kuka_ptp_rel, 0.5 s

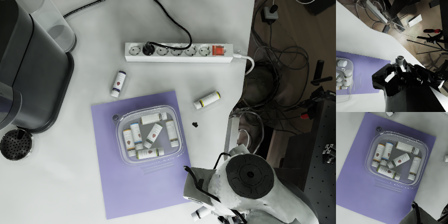R joints 1 16 13 -150 39 161 -72, 396 115 50, -6 25 -97, -71 66 22, 23. Camera 537 54 798, 6 -19 -98, -95 -31 0

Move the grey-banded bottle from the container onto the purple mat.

PTP_REL {A1 -0.95, A2 3.31, A3 1.16, A4 1.09, A5 1.98, A6 2.22, A7 -2.65}
GRIP(0.0)
